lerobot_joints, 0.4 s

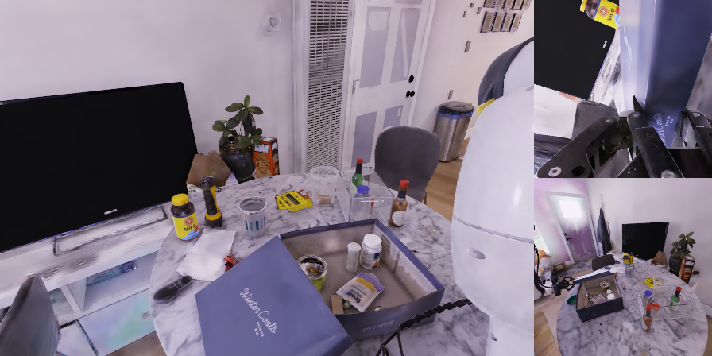R joints 42 50 23 -124 -119 89 52, 417 400 77, 98 -7 -21, -22 -36 -91, 29. Camera 249 586 600, 65 -61 -45, -70 -71 -5
{"j1.pos": 42.3, "j2.pos": 49.7, "j3.pos": 22.7, "j4.pos": -123.9, "j5.pos": -118.6, "j6.pos": 89.4, "j7.pos": 52.1, "grip.pos": 33}

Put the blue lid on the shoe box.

{"j1.pos": 39.8, "j2.pos": 39.3, "j3.pos": 26.1, "j4.pos": -128.9, "j5.pos": -112.2, "j6.pos": 89.9, "j7.pos": 49.6, "grip.pos": 0}
